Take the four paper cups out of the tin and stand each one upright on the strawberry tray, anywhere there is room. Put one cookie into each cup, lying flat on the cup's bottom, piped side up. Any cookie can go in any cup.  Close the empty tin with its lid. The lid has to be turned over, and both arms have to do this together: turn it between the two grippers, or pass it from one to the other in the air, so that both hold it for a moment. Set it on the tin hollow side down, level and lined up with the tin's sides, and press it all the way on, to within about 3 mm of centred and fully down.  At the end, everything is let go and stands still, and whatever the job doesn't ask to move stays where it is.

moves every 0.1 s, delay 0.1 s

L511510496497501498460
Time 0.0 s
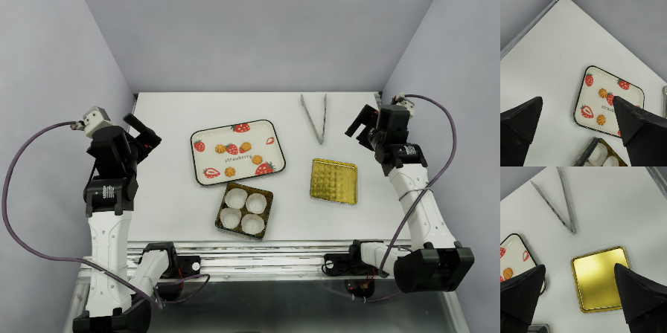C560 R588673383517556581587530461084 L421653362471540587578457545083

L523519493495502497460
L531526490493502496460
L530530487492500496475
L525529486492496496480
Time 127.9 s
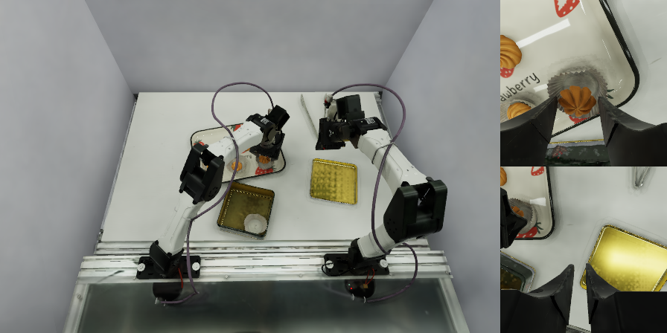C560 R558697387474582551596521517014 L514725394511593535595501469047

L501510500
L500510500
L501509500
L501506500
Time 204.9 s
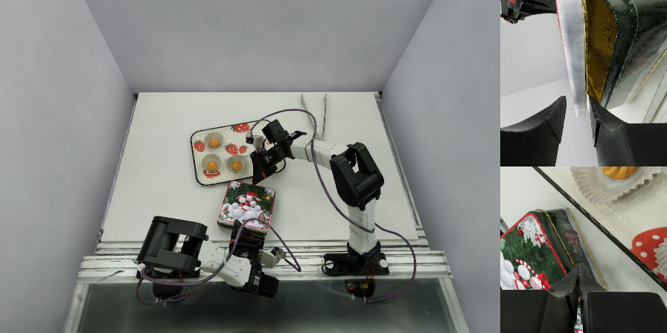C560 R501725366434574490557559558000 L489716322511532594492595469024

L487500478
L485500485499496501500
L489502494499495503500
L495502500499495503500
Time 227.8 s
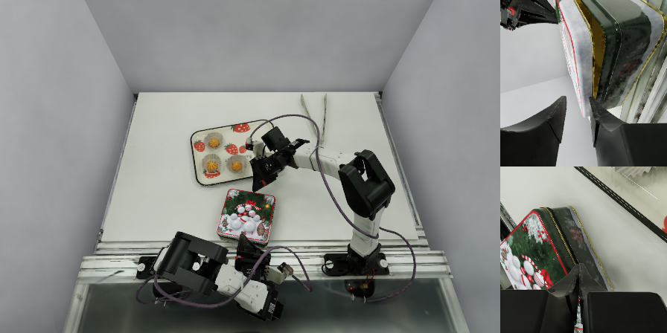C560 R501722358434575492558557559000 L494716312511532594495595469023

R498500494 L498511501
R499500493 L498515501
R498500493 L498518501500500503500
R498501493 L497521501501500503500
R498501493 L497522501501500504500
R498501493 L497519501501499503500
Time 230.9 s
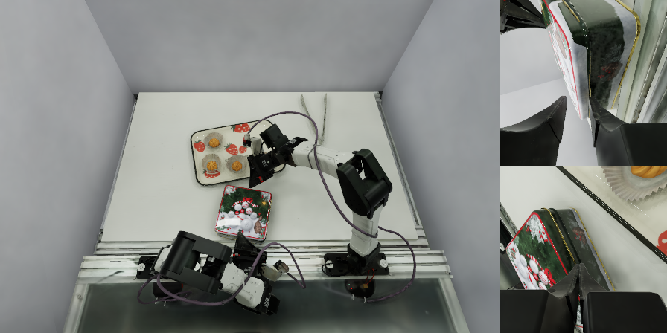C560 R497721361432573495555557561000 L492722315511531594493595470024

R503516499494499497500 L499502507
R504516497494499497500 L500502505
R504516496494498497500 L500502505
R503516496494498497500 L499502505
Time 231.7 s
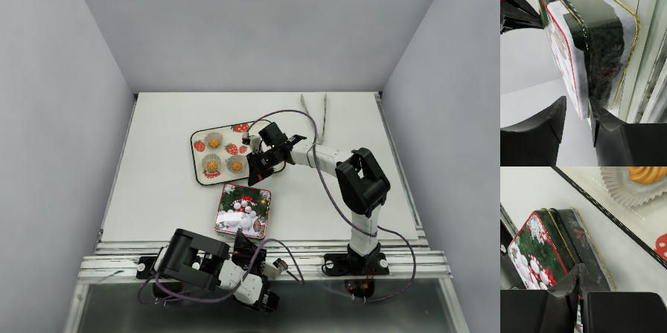C560 R497720362432573495556557561000 L491722316511532594492595469024

R503519496495498497500 L499502504
R503521496495498497500 L500501504
R503523496495498497500 L499501503
R503525496495498497500 L500501503
R503526496495498497500 L500501502
R503527495495498498500 L500501502
R504525495495498498500 L500501502
R504524495495498498500 L500501502
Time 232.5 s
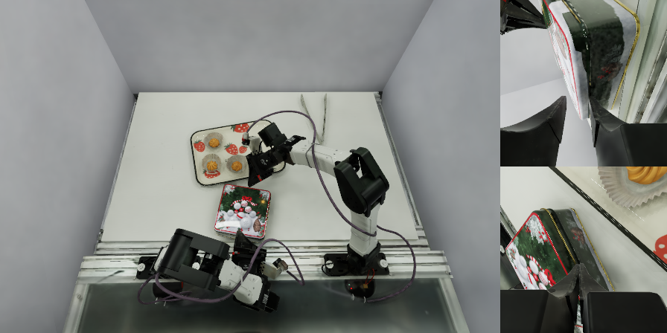C560 R497721362432573494556557561000 L491722316511532594492595469024

R504522495495498497500 L500501502
R504522495495498497500 L500501502
R504522495495498497500 L499501502
R504522495495498497500 L500501502
R504522495495498497500 L500501502
R504522495495498497500 L500501502
R504521495495498498500 L499501498
R504521495495498498500 L499501495
R504519499495498497500 L498501491
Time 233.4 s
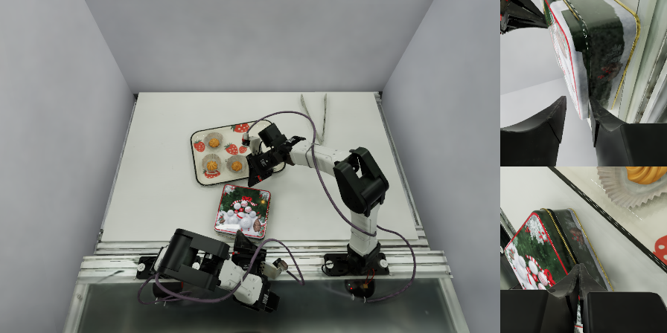C560 R497722362432573495556557561000 L491722316511531594493595469024

R503517504495499497500 L498502489
R503513510497499497500 L498488490
R502504517 L497475493499498503500
R503502519 L497477496499498503500
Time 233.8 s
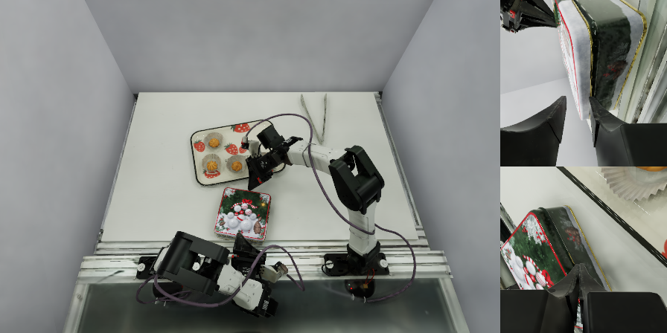C560 R497725360433573488555560557000 L491719314512530595494595471024

R504488520503501499500 L498477503498498502500
R504475522505502499500 L498480509497498502500
R504472523506502499500 L499485511497498502500
R502473514506502499500 L501491519498498502500
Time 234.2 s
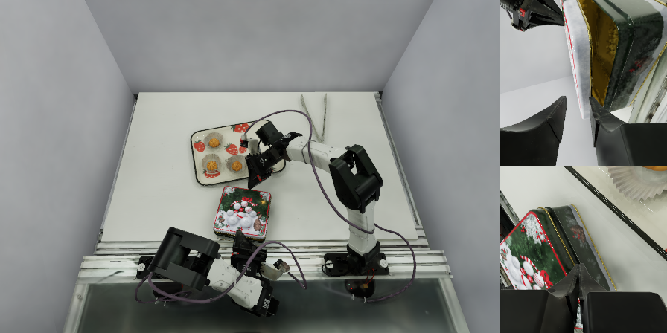C560 R496721361433573485555562556000 L491712315511530595495595471024

R502476504505502499500 L503499522499499503500
R503478497504502498500 L504504524
R500480488503501499500 L503505519
R497483479 L504502513
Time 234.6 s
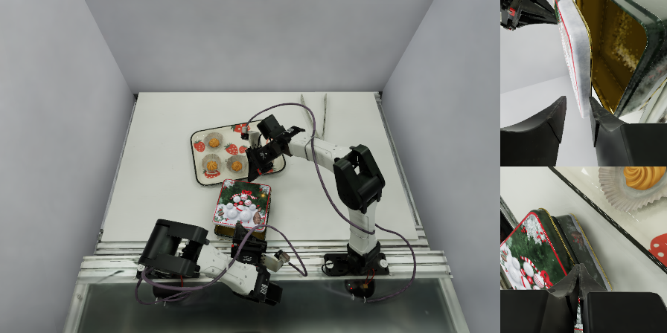C560 R497716366433574492557557559000 L491711319509533594494594468024

R495490471496498499500 L505501508
R495497467494498498500 L504499507
R494501464492497498500 L503499507
R495502461491497497500 L501498507
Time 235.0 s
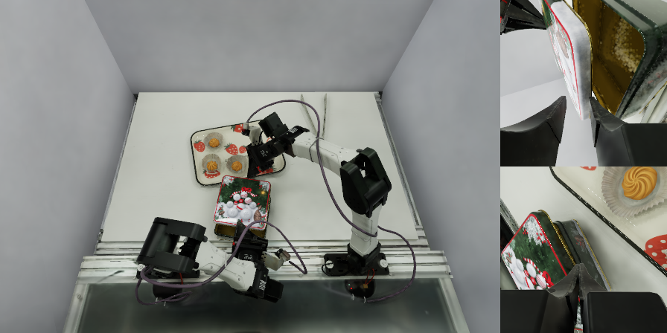C560 R496712367432573498557555562000 L492712320510534594493594467024

R495501459490497497500 L501498507
R494501457489496497500 L500497508
R495501457488496498500 L500497508
R495502457487495498500 L500497508
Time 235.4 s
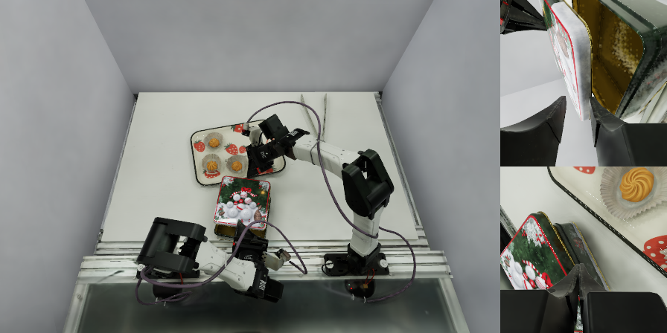C560 R496713367432573502558552563000 L492712320510534593493594466024

R496503457486495497500 L500497508503500501500
R496504457486495497500 L500496508503500501500
R496504457486495497500 L500496508503500501500
R496504457486494497500 L500496508503500501500
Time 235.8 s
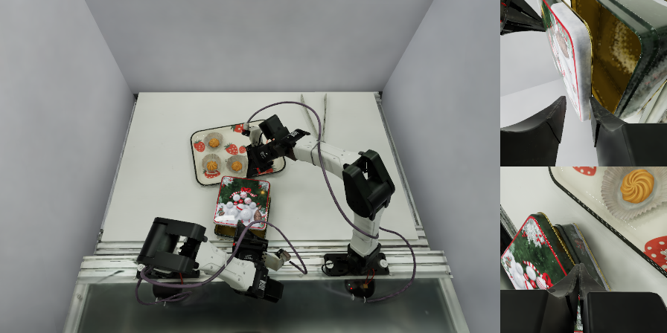C560 R496712367431572503558552563000 L492712320510535593494594466024

R497503457486494496500 L500496508504500501500
R497503457486494496500 L500495508504500501500
R498513455484494495500 L500499505504500502500
R499520453482494493500 L501502503505501503500
R500524452481494492500 L501504502505501504500
R501526450481494492500 L501505500505501504500
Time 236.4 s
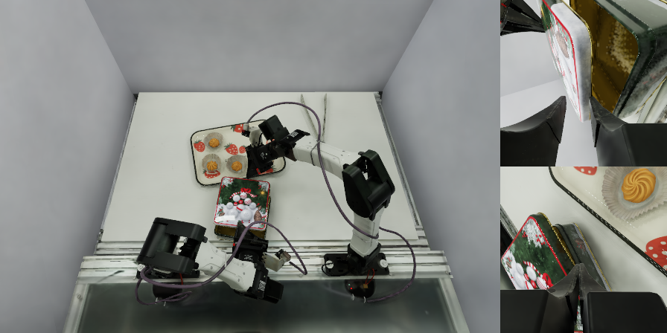C560 R495713366431572503558552563000 L492713319511535593494594466024

R503528448480494491500 L500504499505500504500
R504529447480494491500 L500502498505500504500
R504528448480494491500 L500501499504500505500
R504526449480494491500 L499499500504499505500
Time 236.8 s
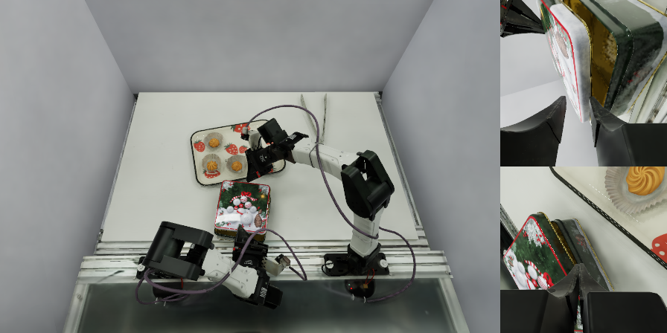C560 R496715364432574500558553562000 L493715317512534593495594466024

R504525450480494491500 L499498501504499505500
R504525449480494491500 L498498501505499506500
R506527448480495491500 L498499500505500506500
R506526450480495491500 L498499502505500506500
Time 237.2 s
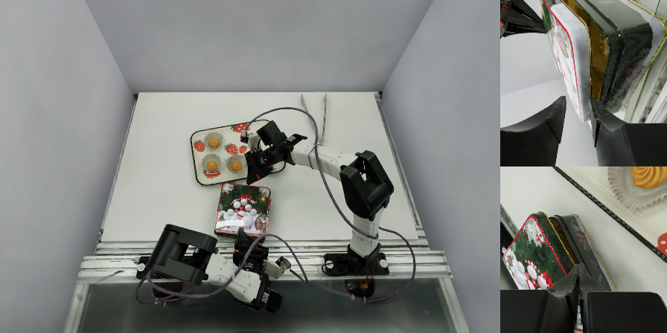C560 R496716362433574499558553562000 L493716315512534593496594466024

R505523453481495491500 L498497505504500506500
R503518456482495492500 L497496508504499507500
R502517456482495493500 L497496508504499507500
R502517456482495493500 L497496508504499507500
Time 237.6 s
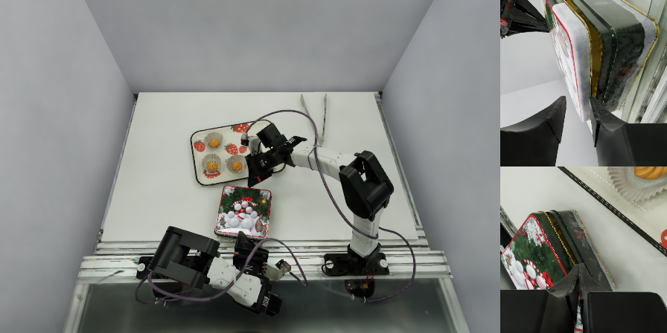C560 R497718360434575498558553562000 L493716314513534593496594466024

R502517456482495493500 L497496508504499507500
R502518456482495493500 L497496508504499507500
R502518456482495493500 L497496508504499507500
R502517456482495493500 L497496508504499507500
R502517456482495493500 L496496509505499508500
R502518456482495493500 L495495509505499508500
R502517456482495493500 L494495509506499509500
R502517456482495493500 L493495509506499510500
R503520456481495492500 L494495509506499509500
R503523455481495491500 L495496509505499509500
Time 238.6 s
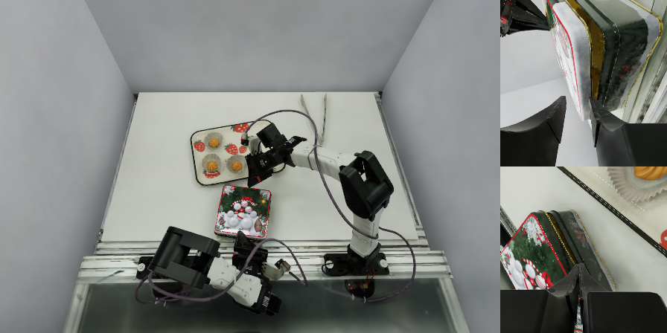C560 R497718360434575498558553562000 L492716314512533594495594467024

R504526455480495491500 L496496508505499508500
R504527454479495491500 L497496508505499508500
R504526454479495491500 L498496508505499508500
R504526454479495491500 L499496508505500507500
